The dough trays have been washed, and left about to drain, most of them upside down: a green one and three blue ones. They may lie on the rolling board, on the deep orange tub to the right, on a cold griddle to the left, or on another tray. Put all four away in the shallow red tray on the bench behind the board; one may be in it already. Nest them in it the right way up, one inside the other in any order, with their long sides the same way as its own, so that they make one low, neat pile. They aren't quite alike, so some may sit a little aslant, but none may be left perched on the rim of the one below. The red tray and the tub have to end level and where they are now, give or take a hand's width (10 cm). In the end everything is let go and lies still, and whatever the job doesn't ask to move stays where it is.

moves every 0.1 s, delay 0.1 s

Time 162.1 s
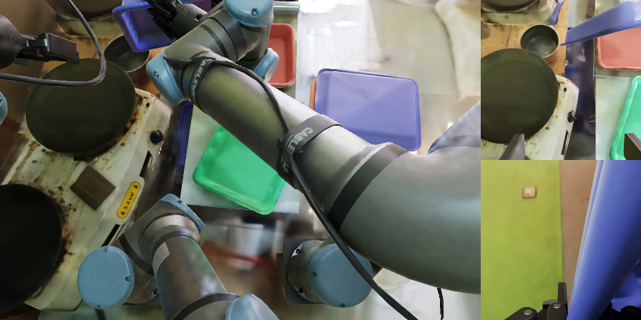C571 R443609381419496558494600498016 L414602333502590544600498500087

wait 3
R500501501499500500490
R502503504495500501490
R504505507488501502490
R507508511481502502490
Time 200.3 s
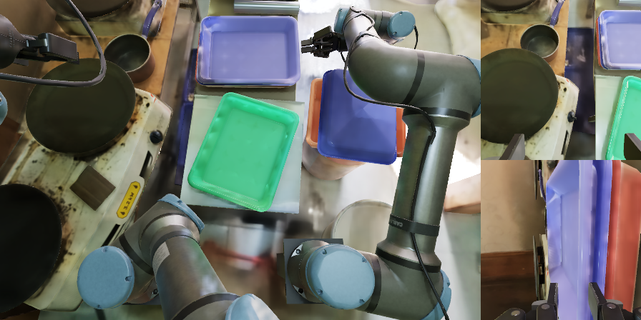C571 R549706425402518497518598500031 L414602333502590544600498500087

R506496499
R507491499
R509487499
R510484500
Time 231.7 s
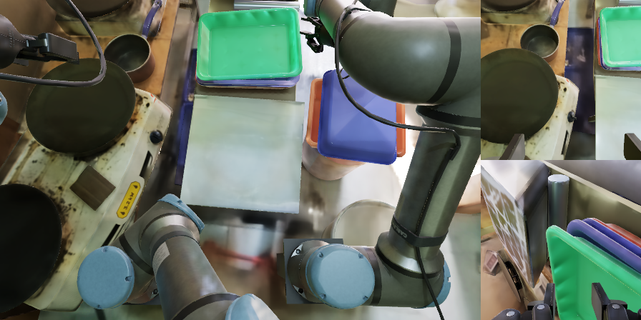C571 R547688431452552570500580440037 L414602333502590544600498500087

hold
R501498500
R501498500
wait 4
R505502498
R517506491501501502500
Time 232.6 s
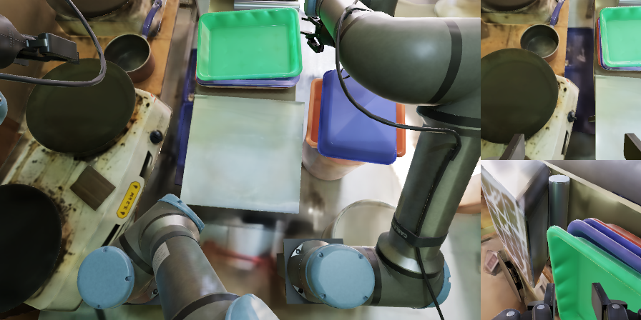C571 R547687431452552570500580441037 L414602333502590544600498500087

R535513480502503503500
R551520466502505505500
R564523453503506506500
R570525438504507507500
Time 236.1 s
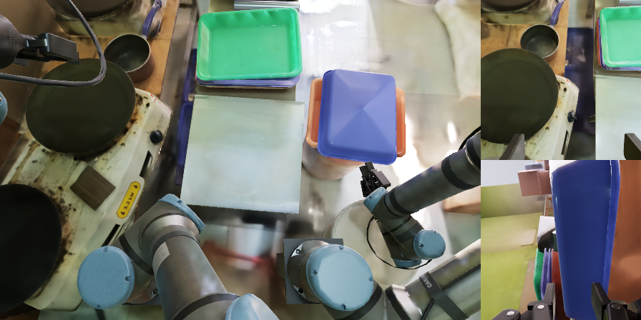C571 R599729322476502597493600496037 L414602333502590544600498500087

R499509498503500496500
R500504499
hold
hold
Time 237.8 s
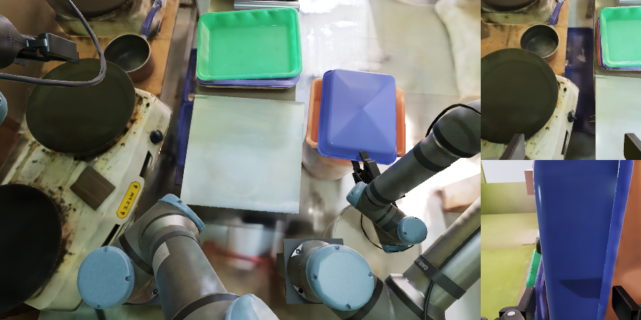C571 R596733334477500597498600499072 L414602333502590544600498500087

R499486505506500499500
R499482500507500499500
R499484500507500499500
R499484500508500498500
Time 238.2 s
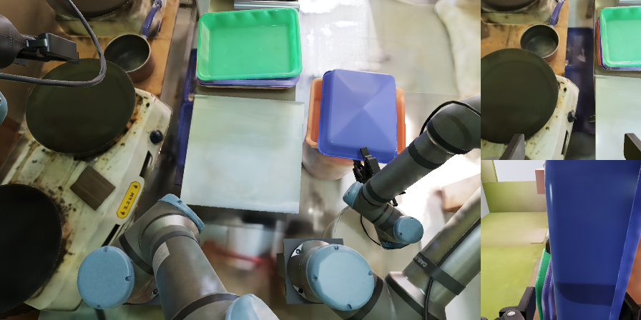C571 R595728336477494597499600506072 L414602333502590544600498500087

R499487500506500499500
R498487500507500499500
R499485501508500499500
R499486502508500499500
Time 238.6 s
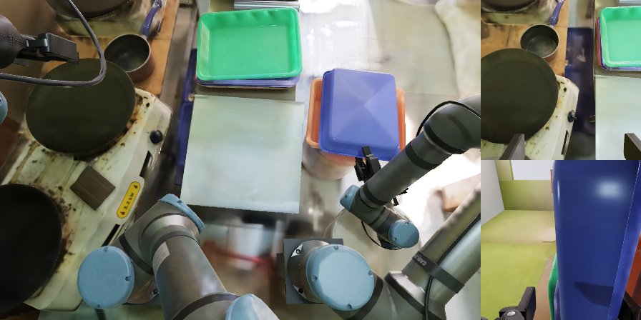C571 R595723336476485596501599516072 L414602333502590544600498500087

R499486501508500499500
R499486501509500499500
R499487501508500499500
R500487502508501499500
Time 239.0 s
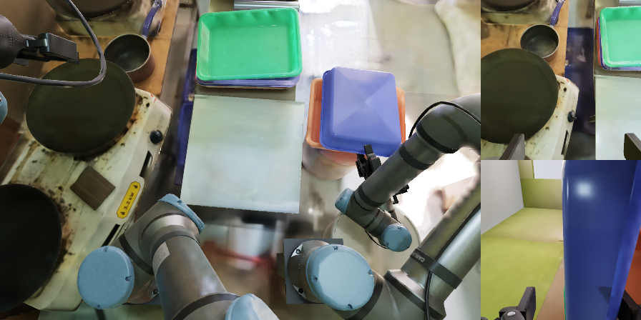C571 R595718336476476594502597525072 L414602333502590544600498500087

R500486503508501498500
R499486502508500498500
R499486502508500499500
R499485502509500499500
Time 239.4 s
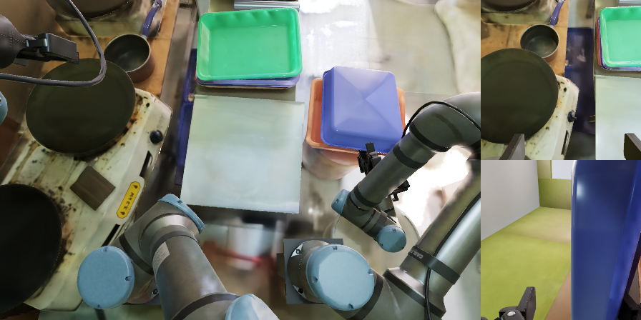C571 R595712337476466591505593536072 L414602333502590544600498500087

R500487503508500499500
R500492502505500499500
R500498501
hold
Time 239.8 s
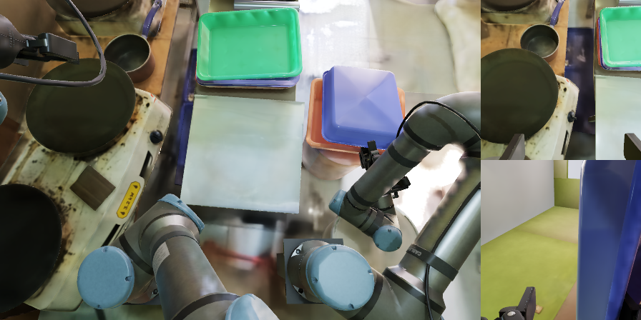C571 R595709338476459588506590544072 L414602333502590544600498500087

hold
hold
hold
R501496504500500500460
R502492509500500500460
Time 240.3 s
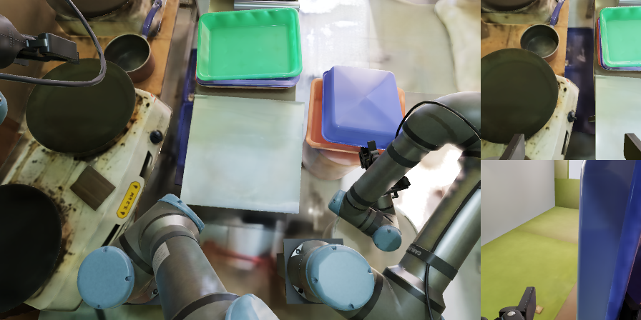C571 R595709338476458588506590544072 L414602333502590544600498500087

R503489513500500500460
R503489513500500500460
R503489513500500500463
R503490511500500500470
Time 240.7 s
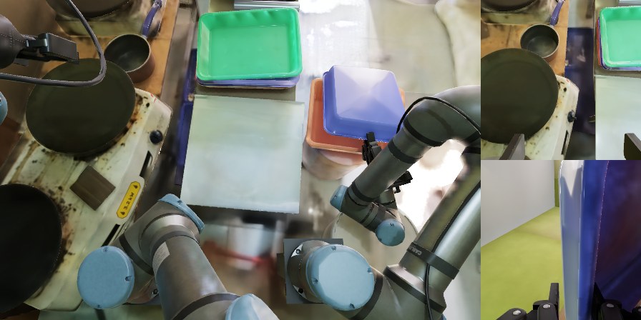C571 R596705342476459588506590544022 L414602333502590544600498500087

R502494507500500500486
R501497502500500500488
R500499500500500500488
R500499500500500500488
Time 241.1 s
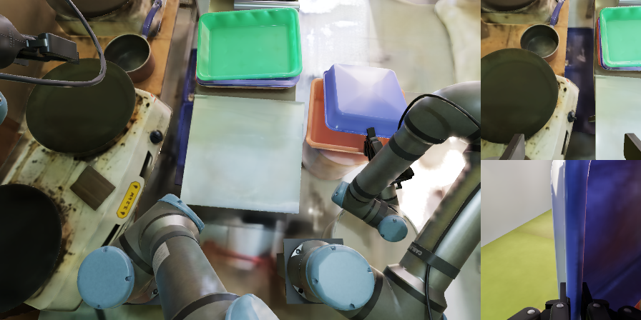C571 R596704344476459588506590544012 L414602333502590544600498500087

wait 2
R502494504
R505481514
R509462526
R510445534
R509434535
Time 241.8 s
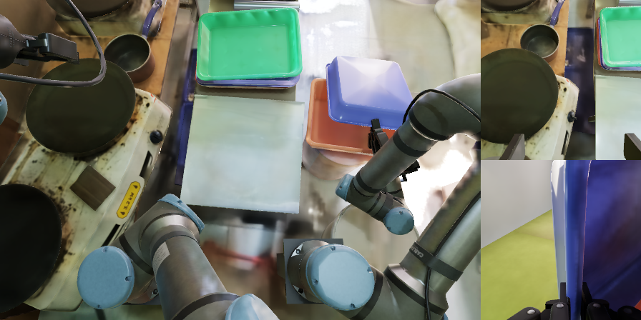C571 R598695351476459588506590544012 L414602333502590544600498500087

R505430531
R501433525501501499490
R498444517
R497463510
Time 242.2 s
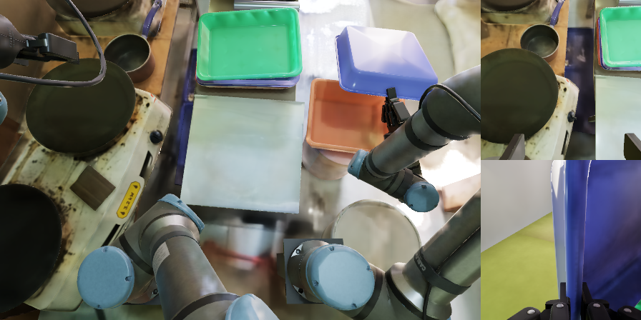C571 R600670361476459588506590544012 L414602333502590544600498500087

R499483504
R500496501
hold
hold
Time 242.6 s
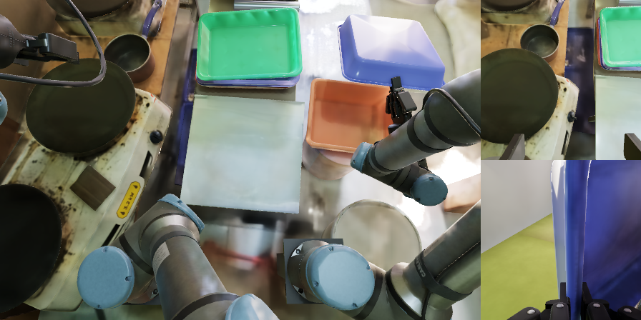C571 R600664363476458588507589544012 L414602333502590544600498500087

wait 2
R501499503499501501490
R503496507498501502490
R505493511497502503490
R506490514496503504490
R506489516495504504490
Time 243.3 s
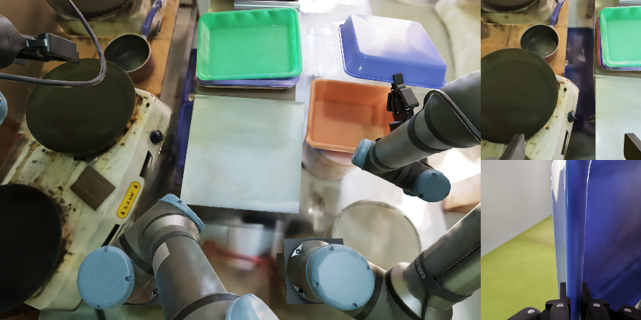C571 R601663365478460589505591542012 L414602333502590544600498500087

R506488518494505505490
R506487518493505505490
R506486518493506505490
R506485518492506505490
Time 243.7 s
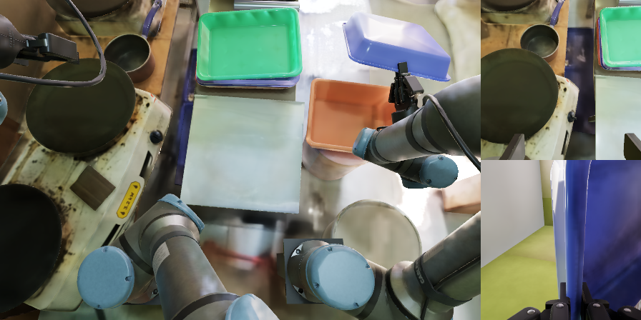C571 R603658372487467594501594533012 L414602333502590544600498500087

R505486516491507505490
R504486514490507504490
R502486511489507503490
R501487508488507503490
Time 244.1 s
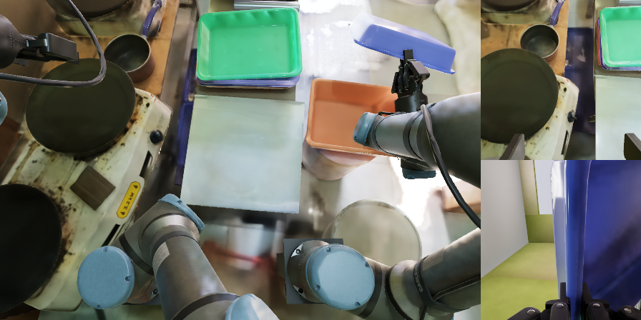C571 R605654377497478598498598521012 L414602333502590544600498500087

R500487503488507503490
R499488499488507502490
R498487496488507501490
R497488493487506500490
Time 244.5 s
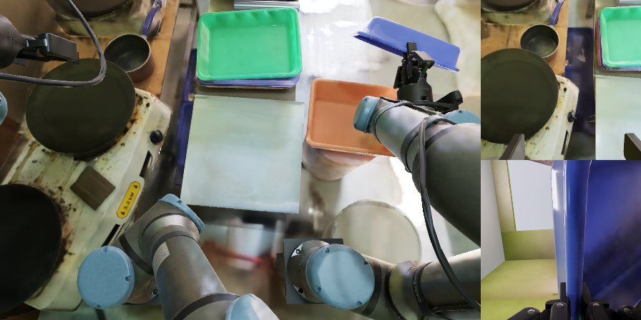C571 R605650378506492600496600508012 L414602333502590544600498500087

R497489489488506499490
R497490486488505498490
R497490484489505498490
R498490484490504498490
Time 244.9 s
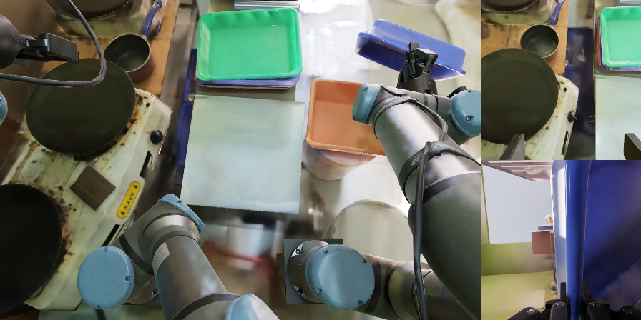C571 R604646374514510598497599490012 L414602333502590544600498500087

R498492484491504498490
R498493485493503498490
R498494487494503499490
R498495490496502499490
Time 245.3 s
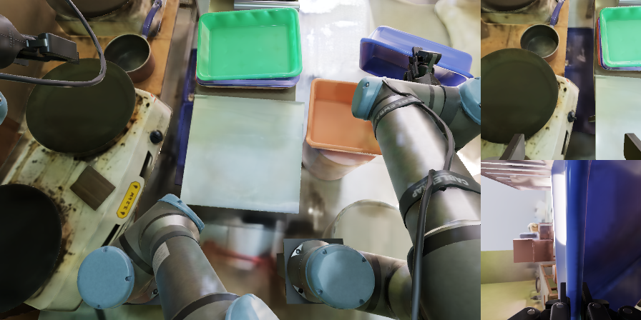C571 R604643368519521596498598479012 L414602333502590544600498500087

R499497494497501499490
R499498497
hold
hold
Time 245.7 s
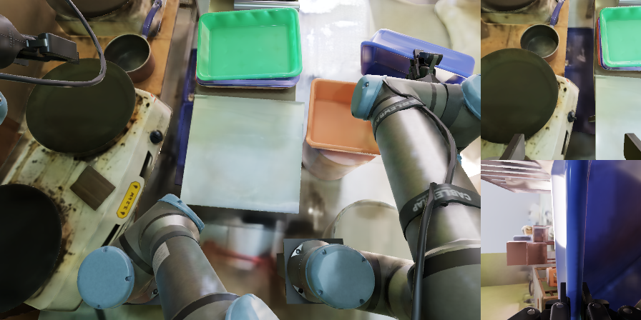C571 R603643366521524595499597476012 L414602333502590544600498500087

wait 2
R500500501499500501490
R499500502498500504490
R498500504496501508490
R496501505494501512490
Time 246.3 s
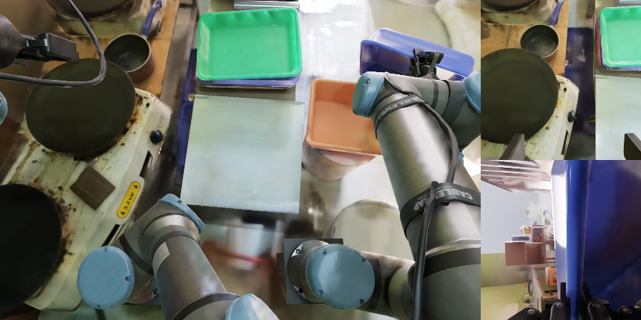C571 R603642366520526594496597474012 L414602333502590544600498500087

R495501507492502515490
R493500507491502518490
R493499505489504521490
R491497503488505523490
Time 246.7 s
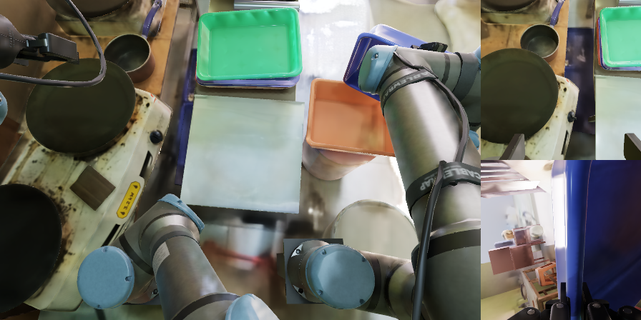C571 R601642368516539591476591465012 L414602333502590544600498500087

R490495500486507525490
R488492497485508525490
R487489494484510525490
R487486491484511525490
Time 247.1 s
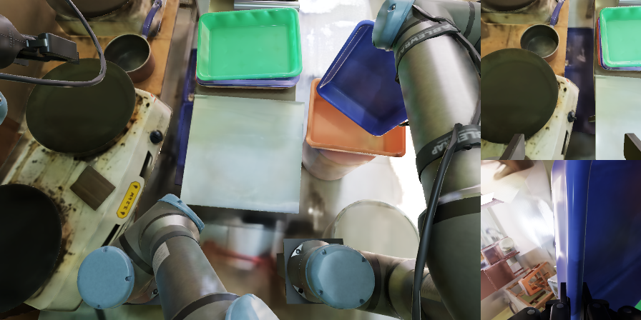C571 R597640368508559581447571454012 L414602333502590544600498500087

R487484488484512524490
R487482486484512523490
R487481484484513520490
R487480484484513519490
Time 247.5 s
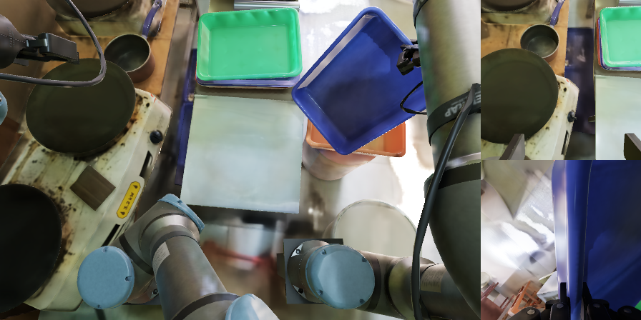C571 R592633364499575566422541453012 L414602333502590544600498500087

R488480484486512516490
R490482485488511514490
R492485487490510511490
R494489490492507508490
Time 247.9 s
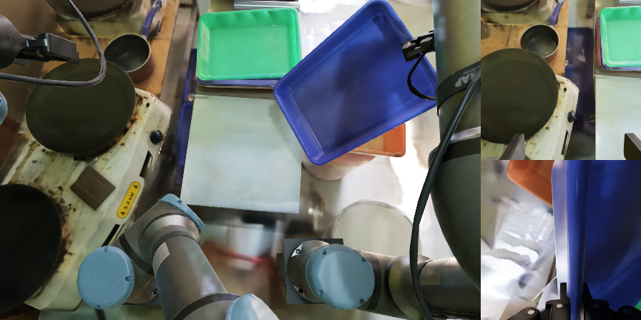C571 R588626358492585553410516460012 L414602333502590544600498500087

R496493494495504505490
R498497497498502502490
hold
hold
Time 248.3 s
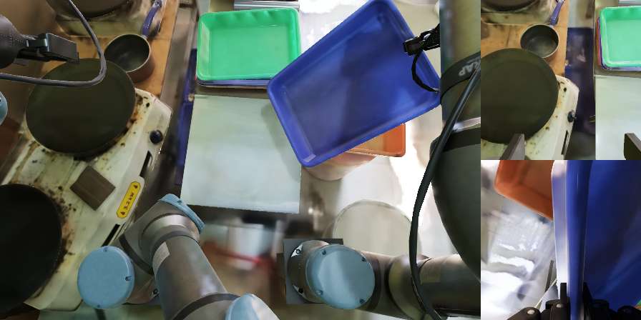C571 R587623356490587548407509465012 L414602333502590544600498500087

hold
hold
R498503507500500501490
R492509525500502505490
R483518551499505511490
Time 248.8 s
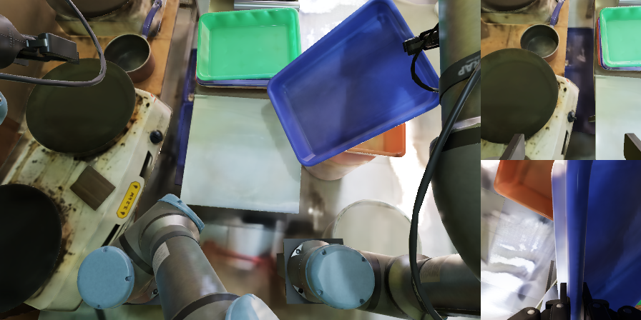C571 R587623356490587548407509465012 L414602333502590544600498500087

R473530574498508517490
R464543590497509521490
R455556597496510523490
R449567598494510525490
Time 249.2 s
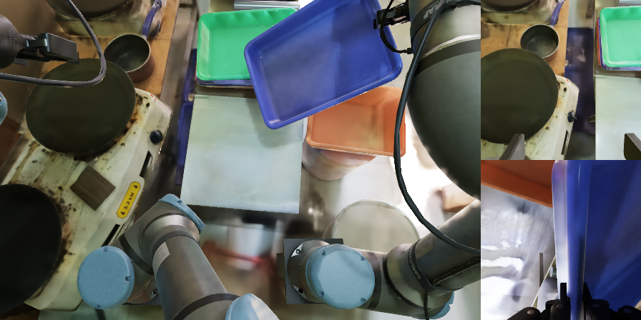C571 R576635384476584548404487475012 L414602333502590544600498500087

R444575592492510525490
R443580581491510525490
R444579566491509522490
R450573551491507519490
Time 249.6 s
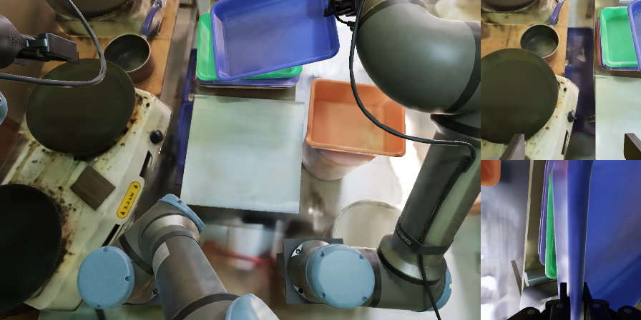C571 R556662417456578545411455490012 L414602333502590544600498500087

R460559536492505514490
R475538520495503509490
R489517508498501504490
R497505502
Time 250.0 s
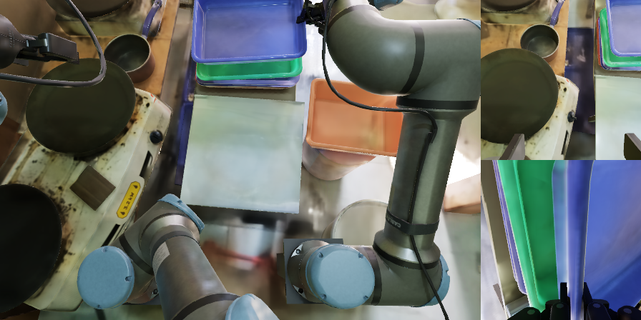C571 R543681429446573542419441499012 L414602333502590544600498500087

hold
hold
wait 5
R500514500
R500540500500500498490
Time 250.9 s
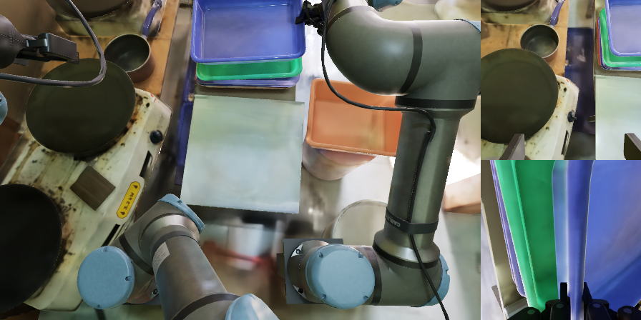C571 R542683430445573541420440499012 L414602333502590544600498500087

R500551500
R501533500
R501510500
hold
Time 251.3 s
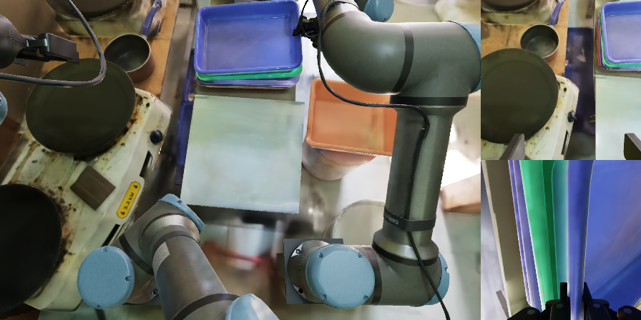C571 R542696430447574541419442499012 L414602333502590544600498500087

hold
hold
R502497500501500500526
R504494500501500500526
R509492500501500500526
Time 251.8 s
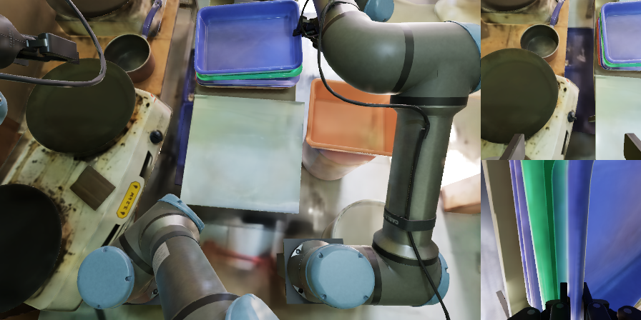C571 R543696430447574541419442499017 L414602333502590544600498500087

R512492500500500500515
R514494500
R513496500
R512498500
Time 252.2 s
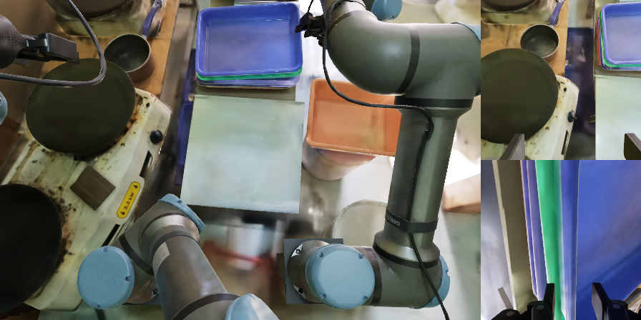C571 R547693429447574542419442499038 L414602333502590544600498500087

R510498501
R509498501
R508498500
R507493500
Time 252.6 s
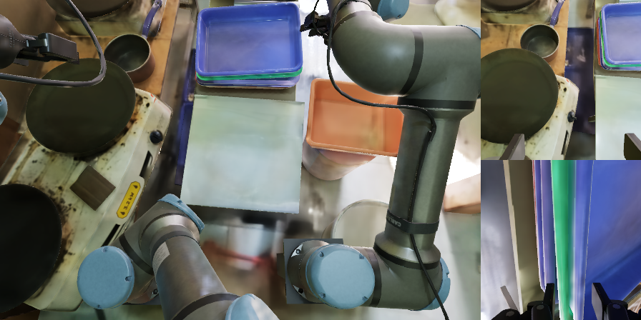C571 R551692430447574542419442499038 L414602333502590544600498500087

R506489500
R506484500
R506483500
R504485501
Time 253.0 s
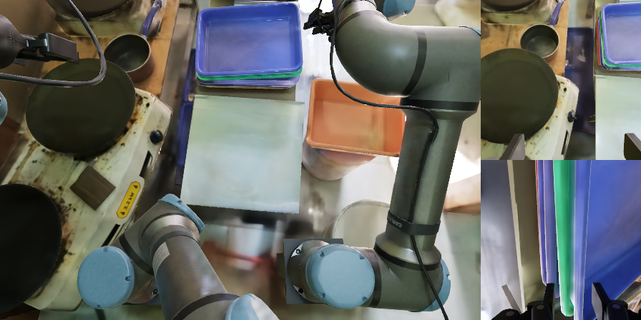C571 R553689429447574541419442499038 L414602333502590544600498500087

R502491501
R500496501
R500497500
R500497500
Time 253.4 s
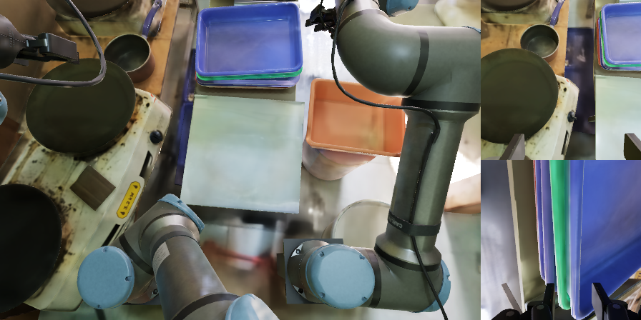C571 R553687429447574541419442499038 L414602333502590544600498500087

R500497500
hold
hold
hold
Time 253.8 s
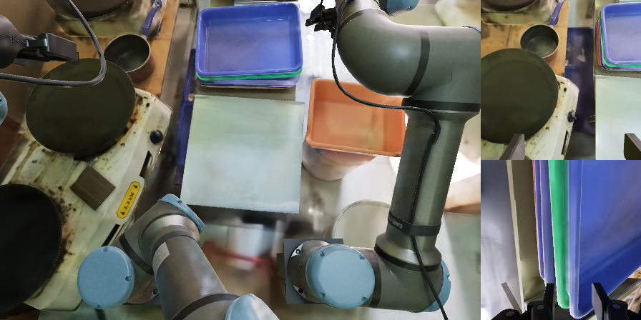C571 R553686429447574542419442499038 L414602333502590544600498500087

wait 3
R504505498500500502500
R513516493499501507500
R526531484498501514500
R538543474498501520500
R545546466499502524500
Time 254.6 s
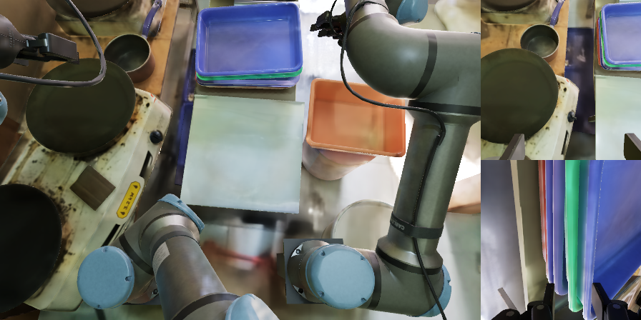C571 R558690427441569542424435500038 L414602333502590544600498500087

R547542461501503526500
R544535460502503525500
R537526464503503520500
R524517475502502513500
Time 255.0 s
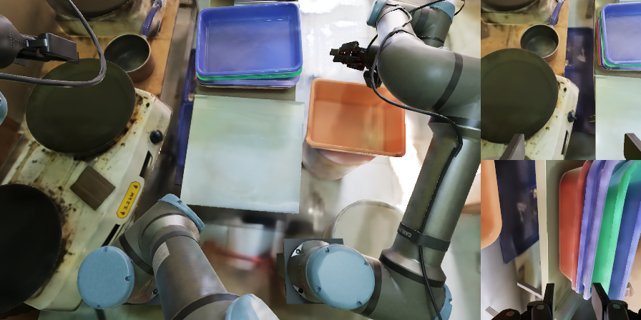C571 R574705414424547544448415501038 L414602333502590544600498500087

R511509488500501506500
R502505496
R500503499
R499503499
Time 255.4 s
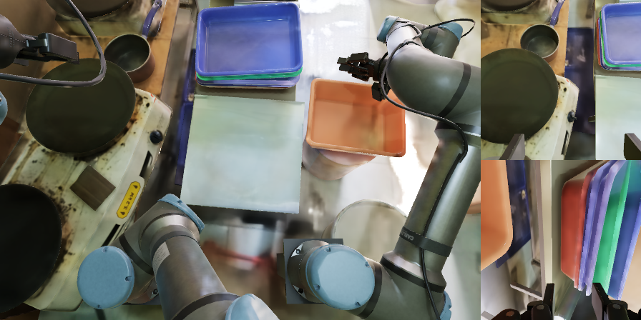C571 R581708408420537546458409500038 L414602333502590544600498500087

R500503500
R500503500
R500502500
hold
hold
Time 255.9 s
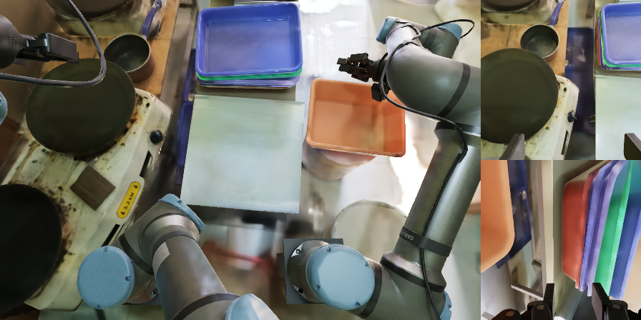C571 R581709408420537546458409500038 L414602333502590544600498500087

R496499502499500499500
R487495507496499496500
R474488513492497491500
R462479517488496486500
R453472516485495482500
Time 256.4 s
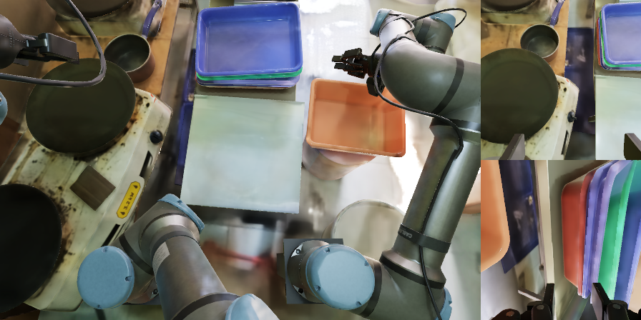C571 R576708410421544543454411505038 L414602333502590544600498500087

R448465511484495479500
R448459503485493476500
R451454495486493475500
R456451488488492475500
